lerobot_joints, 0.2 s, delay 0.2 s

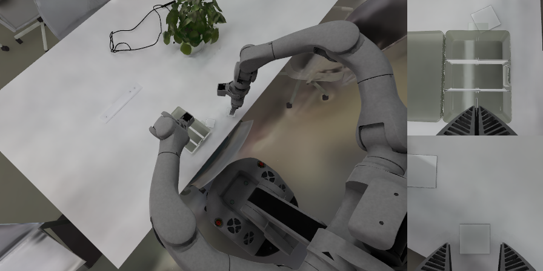R joints 56 -43 -134 -88 118 -57 -11, 482 -264 57, 0 0 -100, 50 -87 0, 60. L joints -46 23 114 -79 -48 43 -50, 552 35 110, 0 -19 -98, -100 -1 0, 1. Camera 308 199 1093, 18 -23 -96, -78 -63 0
{"right_j1.pos": 56.2, "right_j2.pos": -42.8, "right_j3.pos": -134.3, "right_j4.pos": -88.2, "right_j5.pos": 117.7, "right_j6.pos": -57.1, "right_j7.pos": -10.7, "right_grip.pos": 50, "left_j1.pos": -46.4, "left_j2.pos": 22.5, "left_j3.pos": 114.0, "left_j4.pos": -78.9, "left_j5.pos": -47.5, "left_j6.pos": 42.8, "left_j7.pos": -49.7, "left_grip.pos": 1}

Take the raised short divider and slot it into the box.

{"right_j1.pos": 56.3, "right_j2.pos": -42.8, "right_j3.pos": -134.6, "right_j4.pos": -88.2, "right_j5.pos": 117.7, "right_j6.pos": -57.0, "right_j7.pos": -10.4, "right_grip.pos": 51, "left_j1.pos": -46.1, "left_j2.pos": 22.4, "left_j3.pos": 113.8, "left_j4.pos": -78.8, "left_j5.pos": -47.6, "left_j6.pos": 42.6, "left_j7.pos": -49.5, "left_grip.pos": 0}
